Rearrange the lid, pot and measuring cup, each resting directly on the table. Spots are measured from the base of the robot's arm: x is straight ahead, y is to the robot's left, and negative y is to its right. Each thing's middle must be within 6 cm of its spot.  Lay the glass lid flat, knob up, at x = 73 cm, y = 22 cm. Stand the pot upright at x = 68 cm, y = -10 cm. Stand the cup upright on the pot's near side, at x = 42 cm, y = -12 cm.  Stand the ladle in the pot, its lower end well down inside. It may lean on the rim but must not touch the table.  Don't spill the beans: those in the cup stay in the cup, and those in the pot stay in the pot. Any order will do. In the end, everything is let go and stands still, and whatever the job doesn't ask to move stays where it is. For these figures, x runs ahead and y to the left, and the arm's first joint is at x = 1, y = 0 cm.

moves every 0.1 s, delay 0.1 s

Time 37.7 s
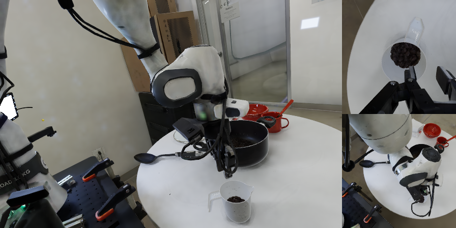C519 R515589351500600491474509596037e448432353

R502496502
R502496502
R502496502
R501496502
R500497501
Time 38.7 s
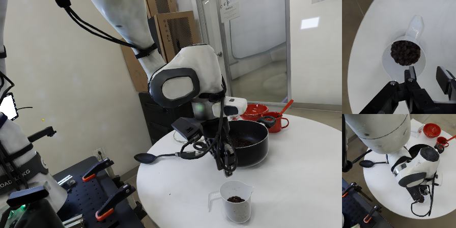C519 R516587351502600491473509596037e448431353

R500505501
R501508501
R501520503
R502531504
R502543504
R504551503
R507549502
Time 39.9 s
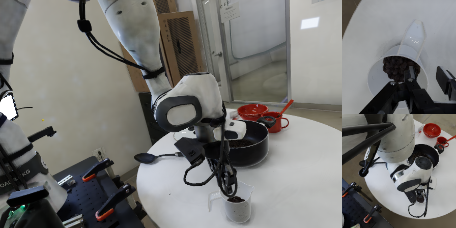C519 R514604352502600490472510595037e457443355

R508511502501501500463
R507510502501501500463
R507509502501501500466
R507509502501501500477
R506509502501501501487
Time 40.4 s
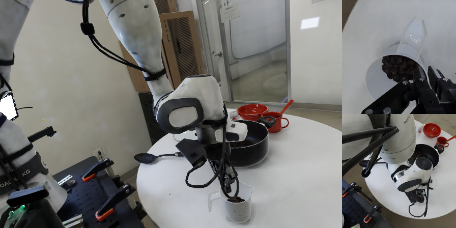C519 R515605352503600490472510595009e457444355

R503508501501501501495
R501508500
R500508500
R500508500
R500508500
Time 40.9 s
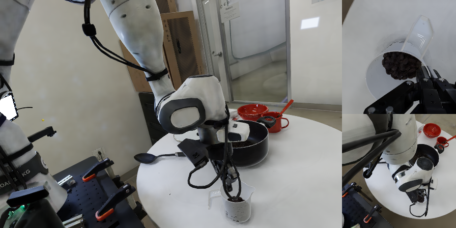C519 R516605352503600491473509596004e458444355

R500508500
R500508500
R500508500
R500508500
R500505500
R500502500
R499494500
R499485500
R499477500
R498469500
R496469499
R493471498
R490478496
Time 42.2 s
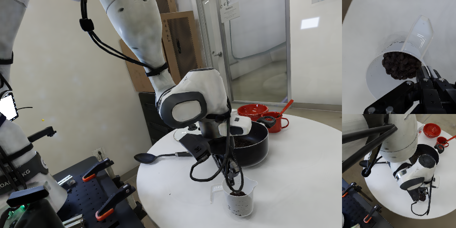C519 R519601354504600492473509596004e457442354

R488484495
R487488495
R488489495
R490490496
R494491498
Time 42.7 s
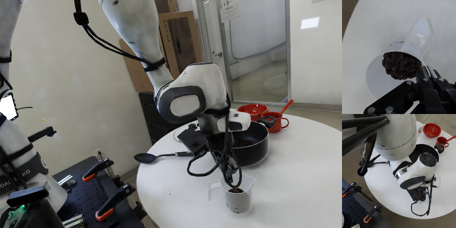C519 R517598353502600492474509596004e455439354

R497494500
R499498500
hold
R501503499
R502503499
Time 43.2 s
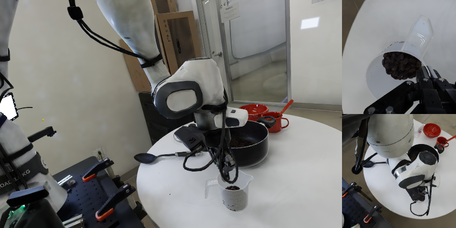C519 R516595353502600491473509596004e452437354

R502503500
R502503500
R502503500
R502503500
R502503500
R502503500
R503502500
R503502501
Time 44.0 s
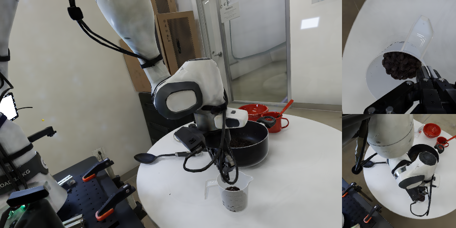C519 R515596352501600491473509596004e453437354

R504501501
R504501501
R503501501
hold
hold
hold
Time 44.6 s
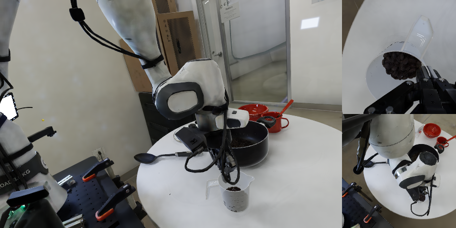C519 R516596352502600491473509596004e453437354

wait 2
R497499503
R494499505
R486500513
R478500521
R468501529
R461502534
R463500531
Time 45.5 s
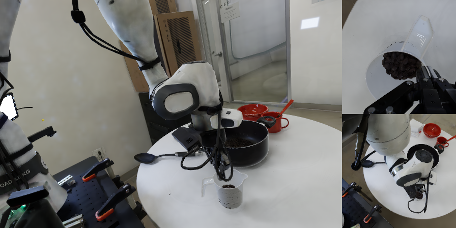C519 R512597358501600491471509595004e452437357

R462501531
R462502530500503499496
R462502528500503499496
R465504526501503499496
R469505522501503499496
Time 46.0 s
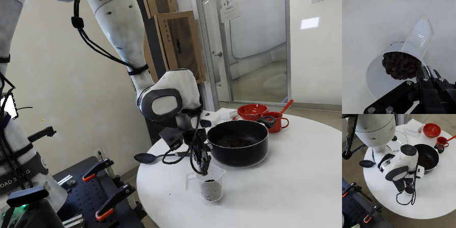C519 R501600370501600491471509595004e448437365

R474506517
R480505511
R484506508
R486506507
R487506507
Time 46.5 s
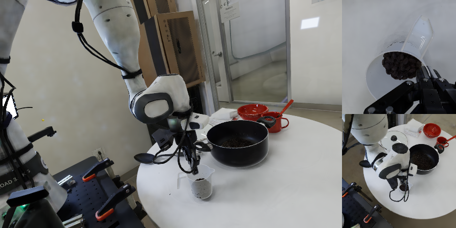C519 R494602375502600491471509595004e447438369

R489504506
R491505504
R492506503
R494505502
R494506503
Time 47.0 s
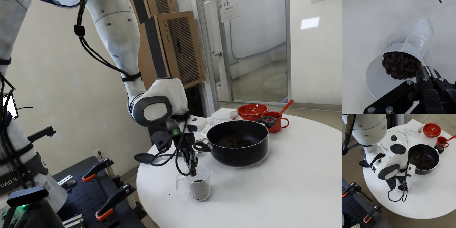C519 R493605376502600491471509595004e447440370

R495507503
R495506503
R495506503
R495506503
R495506503
R495506503
R495506503
R495506503
R495506503
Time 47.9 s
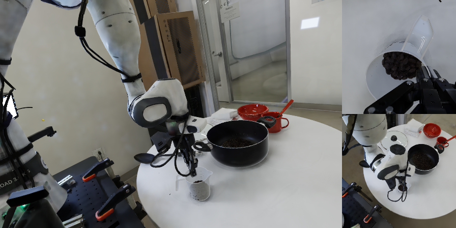C519 R493605376502600491472509596004e447440370

R495506502
R495506502500501500524
R495506502500501500524
R495506502500501500522
R497503502500501500512
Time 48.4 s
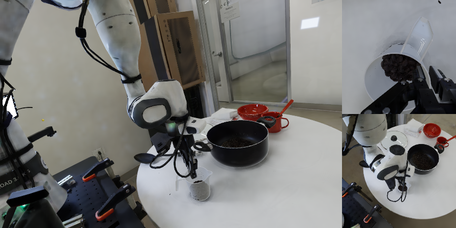C519 R492606376502600491472509596021e448441371

R500499502
R502496502
R502495501
R501496500
R500496500
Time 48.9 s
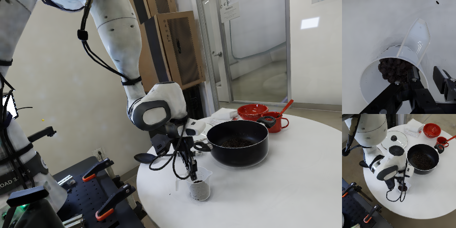C519 R492607377502600492473509596028e448442371

R499496499
R499496499
R499497499
R498492499
R498488498
R495475498
R492463498499501501500
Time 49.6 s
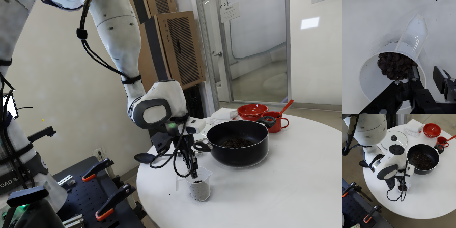C519 R493606378503600492473508596028e447440371

R482452511500506502510
R472445525502511502510
R469456546503514502513
R470470561504516502506
R479492570503516502509
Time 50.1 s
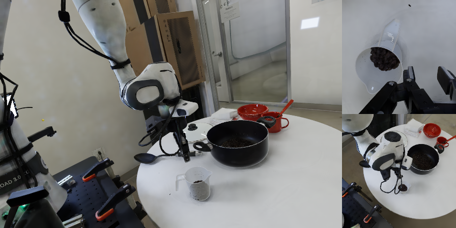C519 R488591388502600494483506598042e436430371

R488510572502515502505
R501524572502514502508
R511534571502514501505
R520540560502513502500
R524541550501513502500
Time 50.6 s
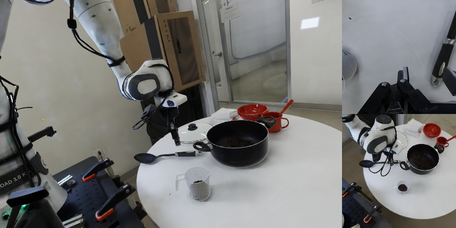C519 R484590415501600499500501600054e430432379

R523536534501510502500
R521530523501508502500
R513522513500505502500
R507516507500504502500
R504512504500502502500
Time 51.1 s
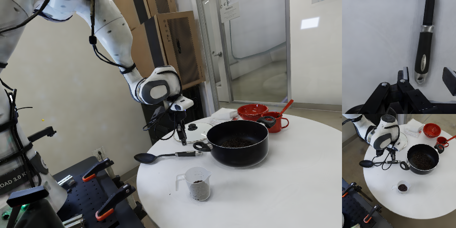C519 R491598426501600500510500600054e434442387

R503510502
R502509501
R501509500
R501508500
R501507500
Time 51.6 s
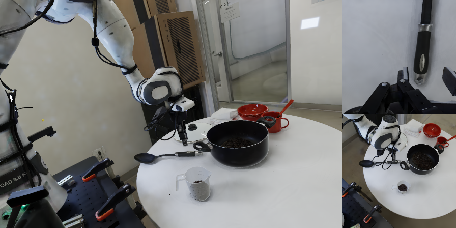C519 R491600426500600500511500599054e435444387

R501504501
R500501502
hold
R499498501
R499498500
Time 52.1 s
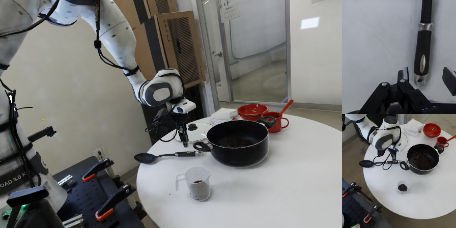C519 R492601426500600500512500599054e436445388

R499498499
R499498499
R499498499
R499498499
R499498499
R499498499
R499498499
R499498499
R499498499
R499498499
R499499499
R498499499
R498499498
R498500498
hold
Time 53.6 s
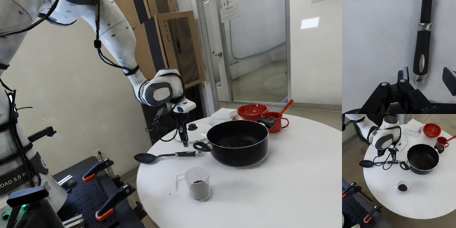C519 R492601426500600500511500599054e436445388

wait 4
R501504501
R501507502
R502518504
R503529505
R504540505
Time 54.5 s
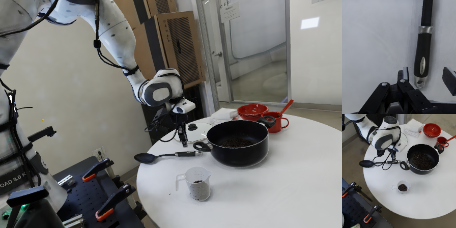C519 R490602426499600500511500599054e436446388

R508549507
R510548508
R512545508
R512537508
R512530508501500497500
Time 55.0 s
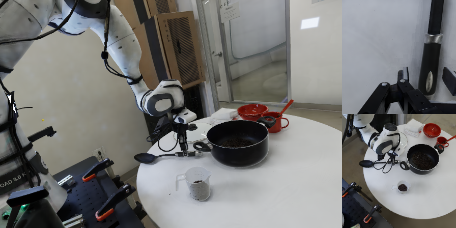C519 R489613426497600499511502599054e439453390

R511522508501500497500
R510516508
R509512507501500497460
R509511507501500497460
R509510506501500498460
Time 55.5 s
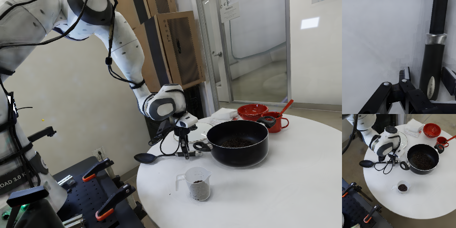C519 R490617426498600499511501599045e441458392

R507510505501500498460
R505508503501500499470
R503505502501500499472e501505502
R503505501500500499472
R502505500500500499472
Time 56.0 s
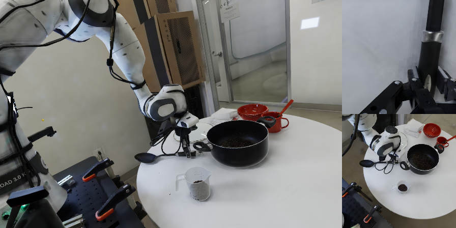C519 R491618428499600500511500599028e441459392

R501505500
R501505500
R501505500
R501505500
R501501499
R501498499
R501486499
R500475499
R500464499
R499454498
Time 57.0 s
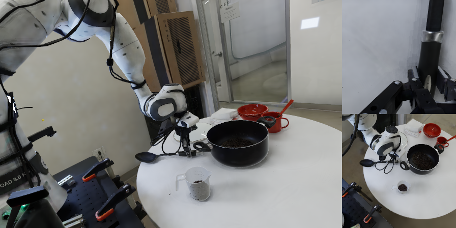C519 R492617429499600501512499599028e441458392

R496456495
R492461491
R490471488497500502490
R489480487497500502490
R490485487497500502490
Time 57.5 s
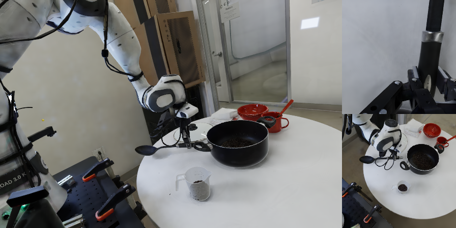C519 R494607431502600502511497599028e438452390

R490487488497500502490
R491487489497500502490
R492487490497500502490
R493487492
R495490495
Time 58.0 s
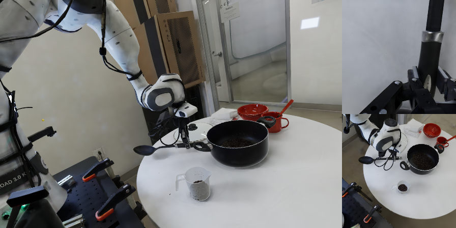C519 R493606429500600501511499599028e437450390

R497494497
R499498498
R500502499
R501503500
R502504501
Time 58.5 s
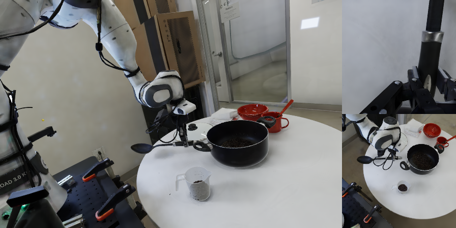C519 R491603427499600500511500599028e435447389

R502503501
R502503501
R502503501
R502503501
R502503501
